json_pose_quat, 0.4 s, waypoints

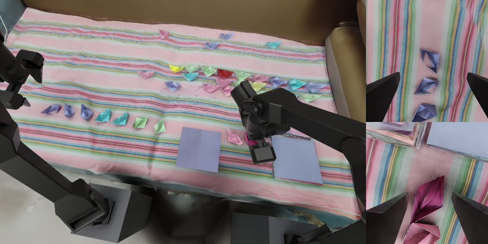R 298 -155 23, 9 -25 -96, -96 -28 -1, 56. L 296 571 118, -3 19 -98, 99 11 0, 86. Camera 52 45 600, 42 7 -91, 17 -99 0
{"right": {"position": [0.298, -0.155, 0.023], "rotation": [0.076, 0.792, -0.595, 0.112], "gripper": 0.056}, "left": {"position": [0.296, 0.571, 0.118], "rotation": [0.074, -0.666, -0.740, -0.063], "gripper": 0.086}}

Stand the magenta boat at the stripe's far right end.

{"right": {"position": [0.293, -0.145, 0.062], "rotation": [0.075, 0.792, -0.596, 0.112]}, "left": {"position": [0.296, 0.572, 0.118]}}
